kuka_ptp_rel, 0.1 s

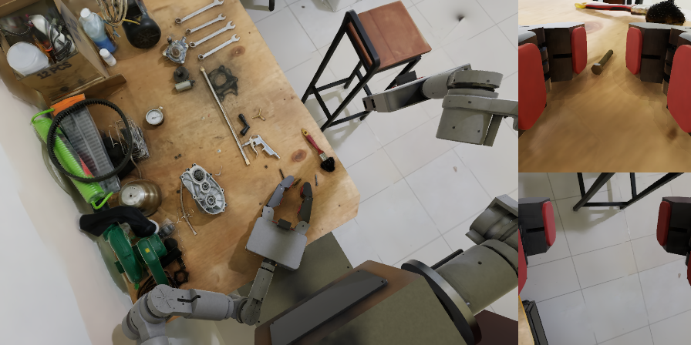R joints 53 65 121 102 110 -63 -118, 439 -497 227, 26 -30 -92, -23 -94 24, 106. L joints 29 95 60 -97 41 79 -131, 352 -160 23, 60 -76 -25, -79 -61 -5, 47. Camera 292 40 1056, 15 -9 -98, -49 -87 1

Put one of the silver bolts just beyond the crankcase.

R: GRIP(106.0)
L: PTP_REL {A1 -0.20, A2 -0.25, A3 0.05, A4 -0.49, A5 -0.03, A6 0.06, A7 0.39}
L: GRIP(46.2)
